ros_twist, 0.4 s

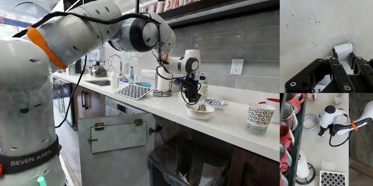R 826 3 15, 19 0 -98, 37 93 7, 24. Camera -3 -422 269, 64 73 -21, 76 -65 3

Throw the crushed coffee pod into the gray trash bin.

twist: {linear: {x: -0.001, y: 0.001, z: 0.000}, angular: {x: 0.01, y: 0.00, z: 0.00}}
gripper: {position: 0.000}
